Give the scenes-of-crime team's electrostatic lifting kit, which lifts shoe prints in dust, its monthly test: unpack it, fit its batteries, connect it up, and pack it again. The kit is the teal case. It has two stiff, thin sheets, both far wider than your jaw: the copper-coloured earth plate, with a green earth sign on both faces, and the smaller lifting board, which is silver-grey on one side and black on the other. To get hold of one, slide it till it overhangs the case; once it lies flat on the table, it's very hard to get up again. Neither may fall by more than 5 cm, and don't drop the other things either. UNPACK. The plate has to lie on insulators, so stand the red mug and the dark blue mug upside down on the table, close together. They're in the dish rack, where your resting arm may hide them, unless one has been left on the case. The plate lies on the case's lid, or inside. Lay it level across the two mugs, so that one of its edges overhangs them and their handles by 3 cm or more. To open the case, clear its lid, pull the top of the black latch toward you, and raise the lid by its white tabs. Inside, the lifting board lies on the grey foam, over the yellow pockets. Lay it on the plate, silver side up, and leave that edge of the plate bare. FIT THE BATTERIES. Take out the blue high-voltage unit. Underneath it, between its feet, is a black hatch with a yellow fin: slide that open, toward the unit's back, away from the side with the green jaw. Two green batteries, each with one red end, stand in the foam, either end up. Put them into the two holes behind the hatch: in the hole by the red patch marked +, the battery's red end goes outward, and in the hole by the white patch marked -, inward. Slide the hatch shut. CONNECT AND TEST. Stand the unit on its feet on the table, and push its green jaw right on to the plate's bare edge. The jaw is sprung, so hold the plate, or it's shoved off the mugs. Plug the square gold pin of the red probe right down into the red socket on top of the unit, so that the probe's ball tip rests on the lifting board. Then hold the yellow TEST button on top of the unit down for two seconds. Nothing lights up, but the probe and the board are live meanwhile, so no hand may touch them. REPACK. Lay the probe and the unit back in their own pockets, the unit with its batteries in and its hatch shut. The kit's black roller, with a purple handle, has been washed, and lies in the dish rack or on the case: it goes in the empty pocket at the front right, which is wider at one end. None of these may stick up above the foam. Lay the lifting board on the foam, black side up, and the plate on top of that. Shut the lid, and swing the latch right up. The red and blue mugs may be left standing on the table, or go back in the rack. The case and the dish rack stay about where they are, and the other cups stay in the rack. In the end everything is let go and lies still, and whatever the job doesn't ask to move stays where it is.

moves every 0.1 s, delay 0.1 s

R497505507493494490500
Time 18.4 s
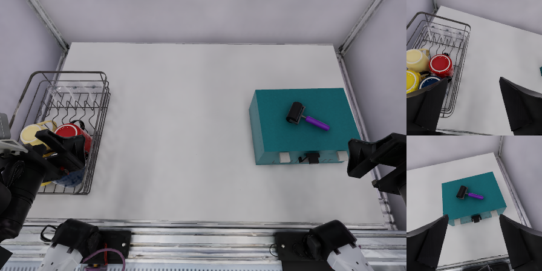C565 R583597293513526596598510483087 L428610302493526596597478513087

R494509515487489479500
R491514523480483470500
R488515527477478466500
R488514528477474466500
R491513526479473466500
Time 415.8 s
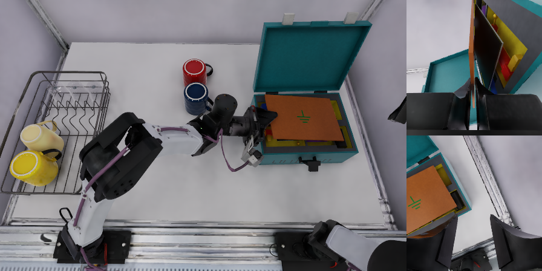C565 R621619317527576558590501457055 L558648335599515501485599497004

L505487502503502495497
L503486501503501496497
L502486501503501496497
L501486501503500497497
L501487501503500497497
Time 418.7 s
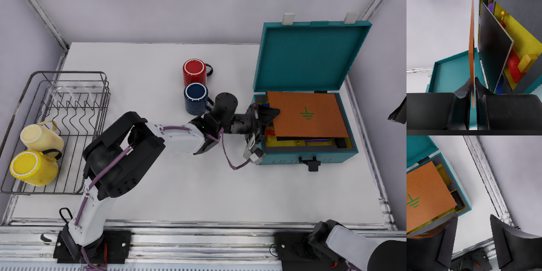C565 R621619317527576558590501457055 L560645336599512501488599499004

L500513499498500503497
L500513499498500503497
L500512499498500502497
L500510499
L500506499
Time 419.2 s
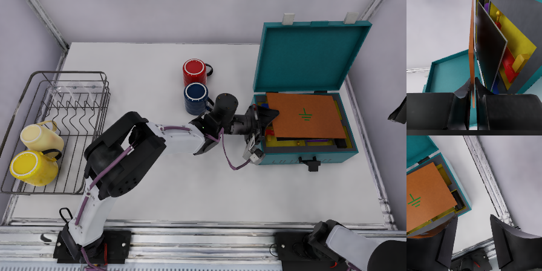C565 R621619317527576558590501457055 L560648337599513501487599497004

hold
hold
hold
L500500499499500502514
L500499499499500504507
L500500499499500510511
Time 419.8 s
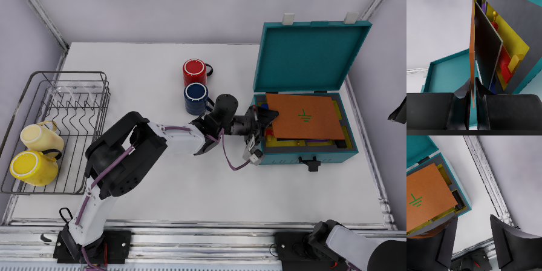C565 R621619317527576558590501457055 L559649336599514501486599497009

L500498499499500515500
L501495499500501517507
L499491498501501517500
L496494497501501517500
L493497496500500517500
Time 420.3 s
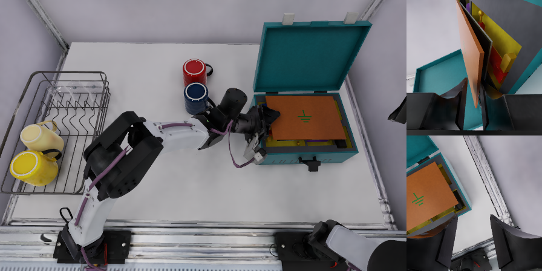C565 R621619317527576558590501457055 L561652337595530500470595496019

L486497496500500513500
L479496496499500509500
L475495496499500505500
L474494496499500503500
L476493497
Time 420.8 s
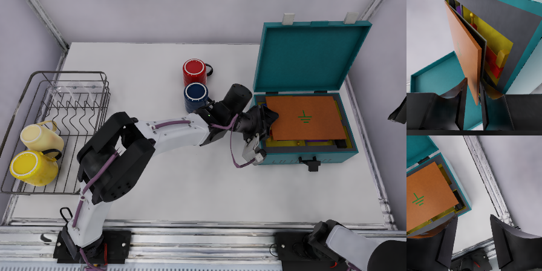C565 R621619317527576558590501457055 L558653336591541500459591497019

L476486499
L476480499
L480480498
L486481496
L491487494
